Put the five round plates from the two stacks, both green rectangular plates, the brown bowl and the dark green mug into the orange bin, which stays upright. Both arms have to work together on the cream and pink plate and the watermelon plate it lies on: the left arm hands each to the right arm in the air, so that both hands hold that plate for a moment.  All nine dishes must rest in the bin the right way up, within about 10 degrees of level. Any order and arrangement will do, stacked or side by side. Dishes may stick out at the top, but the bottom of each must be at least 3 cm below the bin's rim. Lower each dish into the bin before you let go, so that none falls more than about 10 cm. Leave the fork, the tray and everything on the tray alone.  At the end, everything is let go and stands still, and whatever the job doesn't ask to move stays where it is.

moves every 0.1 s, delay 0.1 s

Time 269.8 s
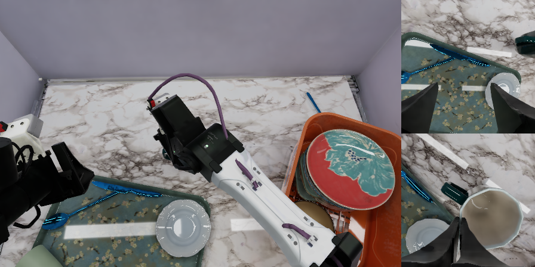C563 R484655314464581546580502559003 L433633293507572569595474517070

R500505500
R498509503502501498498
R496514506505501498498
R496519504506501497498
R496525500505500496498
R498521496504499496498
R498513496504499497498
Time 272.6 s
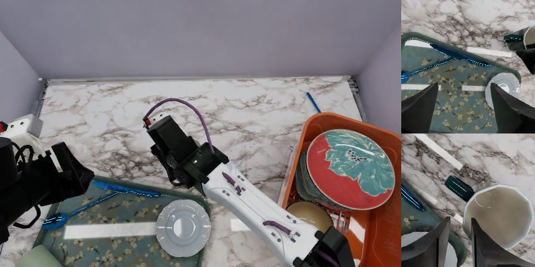C563 R482669313465581547577497563027 L433633293507572569595474517070

R502505500495498502500
R503505500496499502500
R503505500496499502500
R502505500496499501500
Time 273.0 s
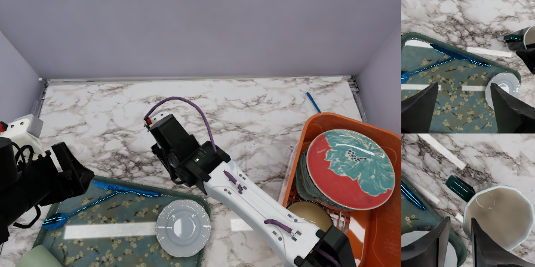C563 R482669313463581546577498564027 L433633293507572569595474517070

R502504500497500501500
R502504500497500501500
R502504500497500501500
R502504500497500501500
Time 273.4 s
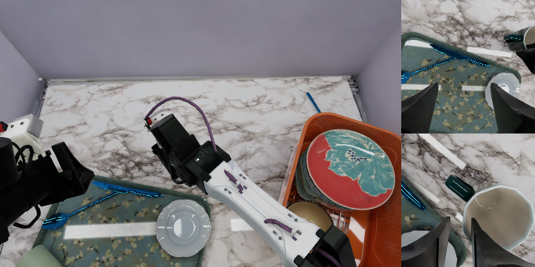C563 R482669313463581545576499564027 L433633293507572569595474517070

R502503500
R501503499
R500503498
R500503498
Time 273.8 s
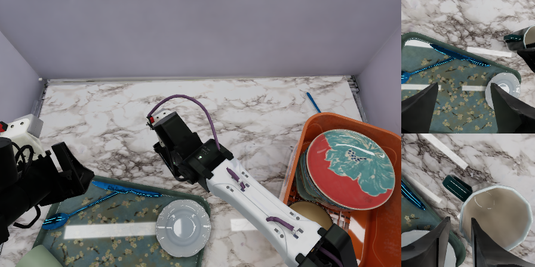C563 R482669313462581544576501564027 L433633293507572569595474517070

R500503499
R499502499
R499502499
hold
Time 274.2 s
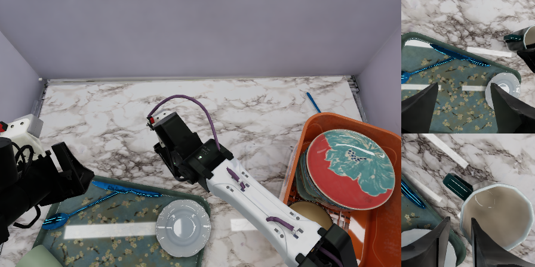C563 R483670313462582543576501565027 L433633293507572569595474517070

hold
hold
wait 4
R500502501
R500502501
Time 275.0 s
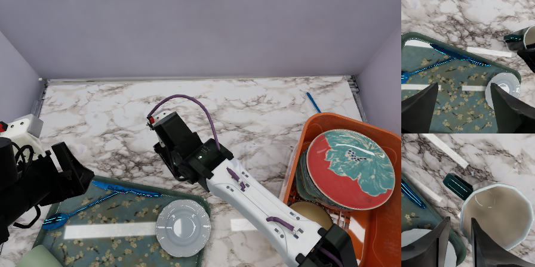C563 R483669313462582543576501564027 L433633293507572569595474517070

hold
hold
hold
hold
